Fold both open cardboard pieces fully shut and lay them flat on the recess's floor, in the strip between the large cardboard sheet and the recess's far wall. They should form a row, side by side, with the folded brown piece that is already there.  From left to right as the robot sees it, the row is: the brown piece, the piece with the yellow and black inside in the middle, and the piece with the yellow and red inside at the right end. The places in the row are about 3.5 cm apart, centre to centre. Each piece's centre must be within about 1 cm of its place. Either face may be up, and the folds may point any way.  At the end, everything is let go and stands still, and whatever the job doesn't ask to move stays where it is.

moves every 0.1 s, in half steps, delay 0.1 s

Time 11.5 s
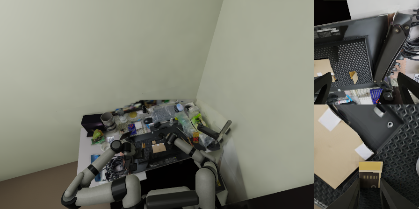C550 R517792377486599509556501583026e575726316 L456753336500600504400501491088e403687271

R508478503505484494500
R502464504507474493500
R501456510509468489500
R492456519511464489500e505418533
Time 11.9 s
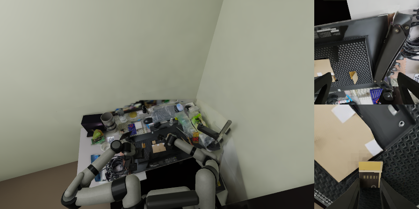C550 R517791375489599508544497590026e577720318 L456753336500600504400501491088e403687271

R488462523511466489500e495422530
R492474519509468489500
R494482515509466489500
R497486514509464489500
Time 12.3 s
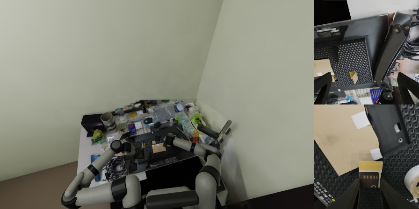C550 R514787376493599512519489598026e577708323 L456753336500600504400501491088e403687271

R497486514509464489500
R496484516511466489500
R496486516511466489500
R493486513509466489500
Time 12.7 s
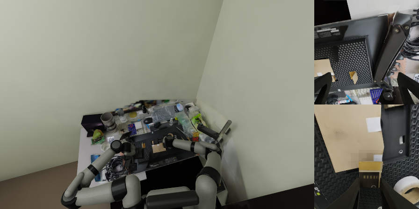C550 R513786377497598517491483598026e576700324 L456753336500600504400501491088e403687271

R490486515509466489500
R486486517509466489500
R484486514509464489500
R486486515509464489500
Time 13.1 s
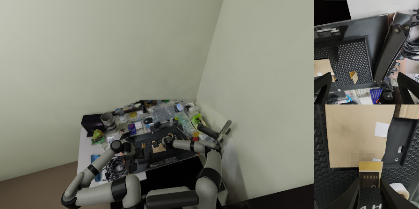C550 R511786379499598522465480592026e574695325 L456753336500600504400501491088e403687271

R486486515509466489500
R486486517509466489500
R484488514509464489500
R486488515509466489500
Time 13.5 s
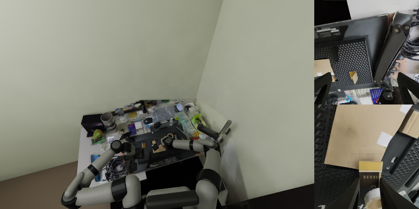C550 R509785380500596527441479578026e572691326 L456753336500600504400501491088e403687271

R487488513509466489500
R484486514511464489500
R484486514511464489500
R484486516509466491500
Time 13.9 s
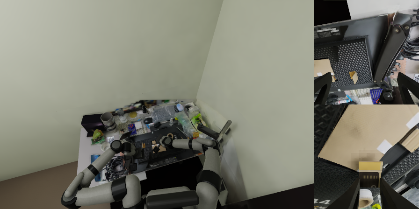C550 R506785381500595532421480559026e570688326 L456753336500600504400501491088e403687271

R482488516509466491500
R482486516511464491500
R480486514511464491500
R480486516511464491500e490490503
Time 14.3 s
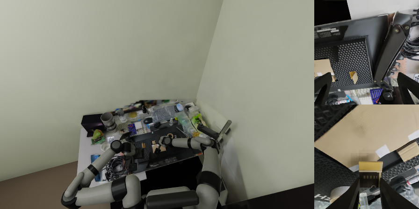C550 R503785382498593536408485536026e567686327 L456753336500600504400501491088e403687271

R480486516511464491500e490492503
R483490512511464491500
R482486514511464493500
R487488513509464491500
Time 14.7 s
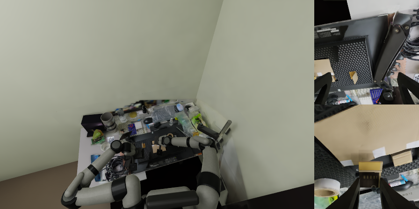C550 R500784383495591541401491509026e565685327 L456753336500600504400501491088e403687271

R491488513509466491500
R485492512509470493500
R478494514509476495500
R481492510506486499500
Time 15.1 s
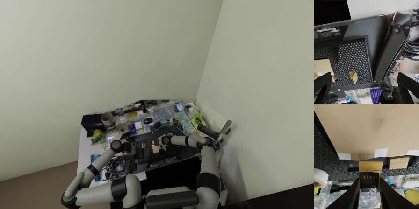C550 R499784385492590543401497486026e562683328 L456753336500600504400501491088e403687271

R487496507504492500500
R493500507502492500500
R495504506502492498500
R493504505502494500500
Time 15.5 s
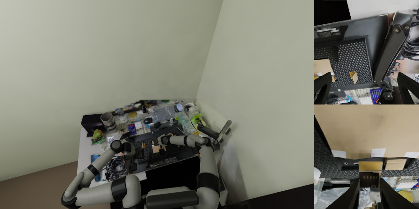C550 R497785386490589545402499479026e560684328 L456753336500600504400501491088e403687271

R492506501502494500500
R494504503
R496498504
R496494504
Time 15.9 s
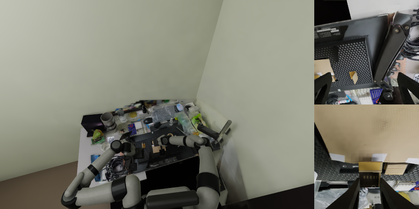C550 R497787386490589545403501476026e559684328 L456753336500600504400501491088e403687271

R495494506
R495494506
R495494506
R496494504
R498496504
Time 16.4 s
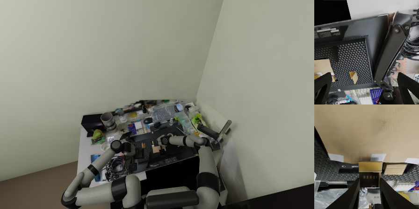C550 R496787386489589545403500476026e559685328 L456753336500600504400501491088e403687271

R498496502
hold
R497506506500498500500
R497516510
R499520506
R498524496
R496520496494498499500
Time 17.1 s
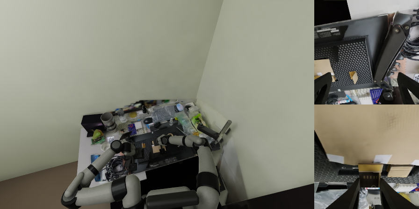C550 R497789387489589545403501475026e557686329 L456753336500600504400501491088e403687271

R498518498488498497500
R498512498481500494500
R494508499475500493500
R492502497482502498514
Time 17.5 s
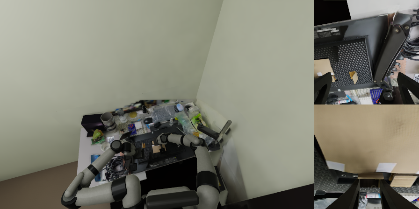C550 R497792388492593536404502474026e554688329 L456753336500600504400501491088e403687271

R492504495494502501510
R497506492498500502506
R497504494
R498502496
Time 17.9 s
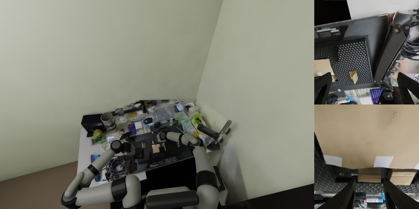C550 R496791388493594532403501474036e551689330 L456753336500600504400501491088e403687271

R498502496
R499492494
R499480494496500500500
R503470488490500497488
R516466486487502493488
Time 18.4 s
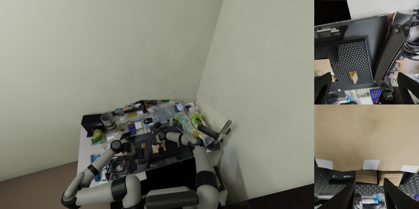C550 R494790385491595529404500473033e551688330 L456753336500600504400501491088e403687271

R516480482485502492470
R512498477483500494477
R507516491490502497490
R506528505
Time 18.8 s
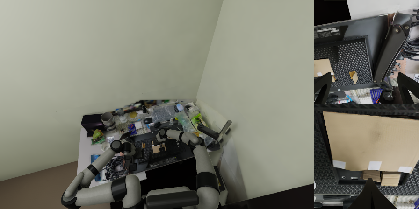C550 R497788382495598519404500473000e551686330 L456753336500600504400501491088e403687271

R495522514506500501500
R491508527514500503500
R493504531518500504500
R495506528520500504500
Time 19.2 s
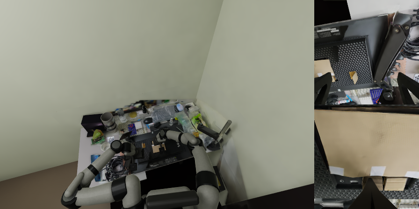C550 R497791385494597524403500475000e550689330 L456753336500600504400501491088e403687271

R496508518516498504500
R497508512512498503500
R503504510508500501500
R504502504
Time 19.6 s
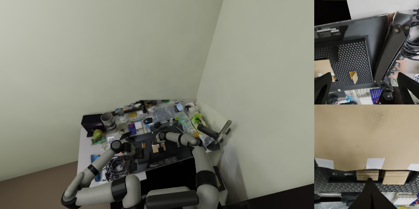C550 R494792389491594533403500474000e551689330 L456753336500600504400501491088e403687271

R506480499
R508460499498500498500
R516444500494502497500
R522442500492502495500
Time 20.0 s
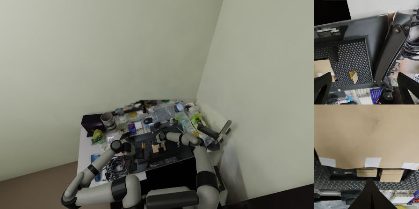C550 R495789387491594532404500473000e552687330 L456753336500600504400501491088e403687271

R518464502
R510486505
R504498502
hold
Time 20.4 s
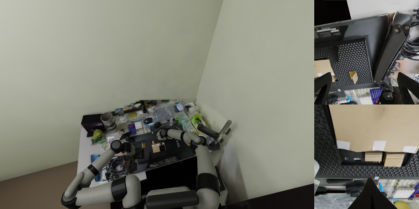C550 R497782387492595530404500473000e554682329 L456753336500600504400501491088e403687271

R504500500
R506500501
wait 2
R521482494494512499500 L502512518501498506492
R539464488486522497500 L504522535501498514492
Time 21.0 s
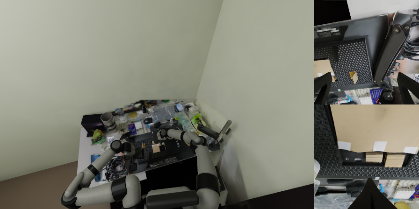C550 R497782386493596528403501475000e555682329 L456753337499600504400500491087e403688272

R557454494486522497514 L511532551502496518476
R562452500490520497506 L516532560502496518481e530546561
R563460497492518497500 L514528560504496519490e532524562
R566468499496508498507 L509520563506498521482
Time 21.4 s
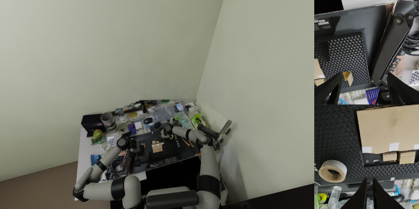C550 R508775384498598519400500490005e561676327 L457761345487599502402487488061e407699281

R570472503500502500513 L511520566506496521482
R572476504502500500508 L514530558502496520490
R574476504502500498512 L514530556502498520482e544488563
R570474503502498500511 L511520568506498523482
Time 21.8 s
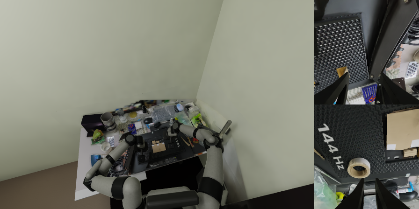C550 R521770384499598518400500493017e569671324 L458768356472596502405472485038e415703292

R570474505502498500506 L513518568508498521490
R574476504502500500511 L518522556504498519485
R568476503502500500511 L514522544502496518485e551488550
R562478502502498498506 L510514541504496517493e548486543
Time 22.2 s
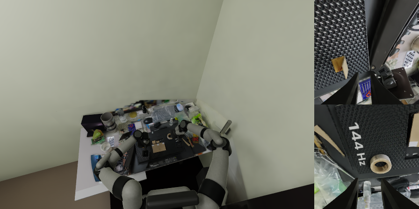C550 R535765384499598518400500493032e575666320 L459774367458591503411459482011e424702303

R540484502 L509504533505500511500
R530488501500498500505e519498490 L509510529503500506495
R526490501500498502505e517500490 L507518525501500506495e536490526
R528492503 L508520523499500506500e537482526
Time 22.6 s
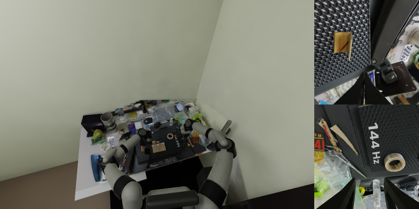C550 R543762384500598518400501493038e579664317 L460777373450587504414452480000e431701309

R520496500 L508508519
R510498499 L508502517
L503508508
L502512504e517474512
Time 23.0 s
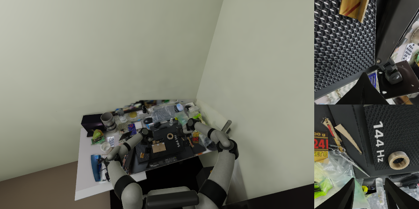C550 R546761384499598518400500494039e581664316 L460779375448586504416450481000e435699312

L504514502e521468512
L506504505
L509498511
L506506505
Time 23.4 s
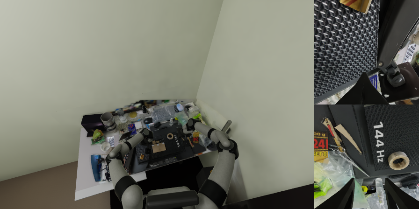C550 R546761384499598518400500493039e581664316 L460782375448585504416449481000e438696314

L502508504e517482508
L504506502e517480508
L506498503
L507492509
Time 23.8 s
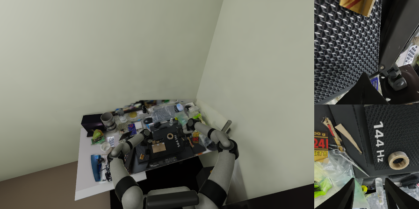C550 R546761384499598519400500493039e581664316 L459784375447585504416449481000e440694314

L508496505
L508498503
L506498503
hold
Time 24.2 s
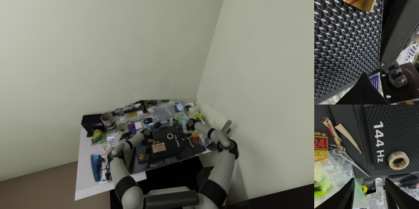C550 R546761384499598519400500493039e581664316 L460783375448585504416450481000e440694315

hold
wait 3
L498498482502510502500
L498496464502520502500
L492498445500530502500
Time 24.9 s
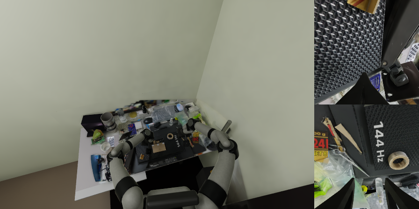C550 R546761384499598519400500493039e581664316 L463783374450586507414451484000e439692314

L478496443500532502500
L476492445500530504500e463460468
L481492454500526504500e473464473
L485492466502520502500
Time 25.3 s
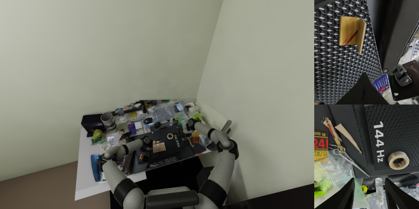C550 R546761384499598519400500493039e581664316 L462783362452586517413451503000e432687308

L487494474502520502500
L486496476500522502500
L489500475500520502500
L490500483500514502500
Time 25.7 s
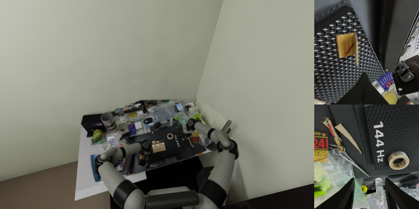C550 R546761384499598519400500493039e581664316 L461781358456586525414451515000e428683305

L491502487500506504500
L491504489
L491506487
L489506487500502502500
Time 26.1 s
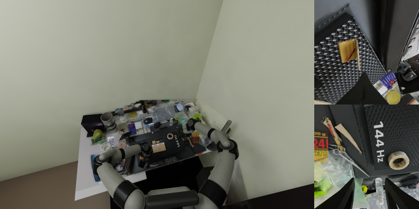C550 R546761384499598519400500493039e581664316 L461782355457586526415452519000e427682304

L489506487
L491506487
L491504491
L492502495
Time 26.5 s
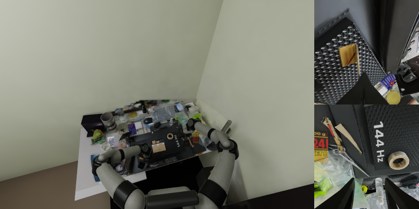C550 R546761384499598519400500493039e581664316 L461782354457586526415451519000e427682303

L492502497
L492504495
L492504495
L494502495
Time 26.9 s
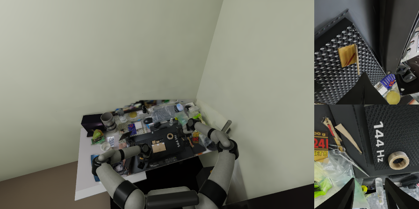C550 R546761384499598519400500493039e581664316 L460782354456586527415451519000e426682303

hold
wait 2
L494514497500502502500
L488524497
L501528494
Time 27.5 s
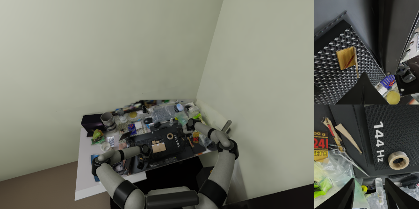C550 R546761384499598519400500493039e581664316 L459783353456585527416450520000e426683303

L517522496
L524518499
L526520499
L516520500
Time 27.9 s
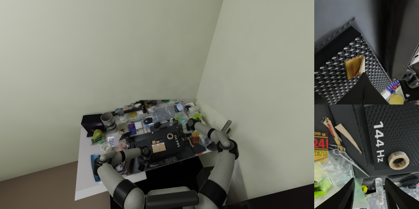C550 R546761384499598519400500493039e581664316 L461788352456586527416450520000e427686304

L510520499
L506512501
L504504502
L504494502
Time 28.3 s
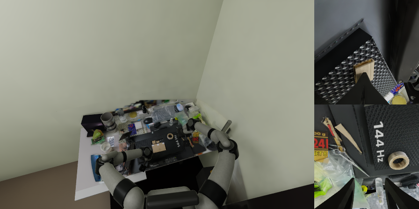C550 R546761384499598519400500493039e581664316 L462791352456586527416450520000e428688305

L504484502
L502478502500502498514
L502476502500502498505
L496482502502500484511
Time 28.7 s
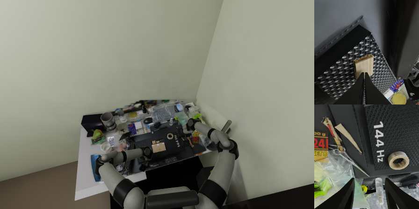C550 R546761384499598519400500493039e581664316 L463789352456585528416450521004e427687304

L500490500503502468506
L492492503506502464518
L489490507506500464514
L495490506506502462520
